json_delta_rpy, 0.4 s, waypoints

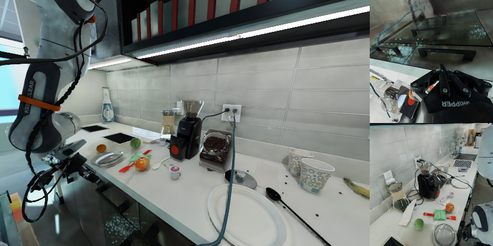R 299 124 -30, 46 -38 -80, 21 93 -32, 0. Camera 91 -410 355, 85 48 -21, 50 -86 4

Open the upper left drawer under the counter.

{"arm": {"position": {"x": 22.3, "y": -9.4, "z": -72.8}, "rotation": {"roll": -0.3, "pitch": 0.3, "yaw": -0.7}}}
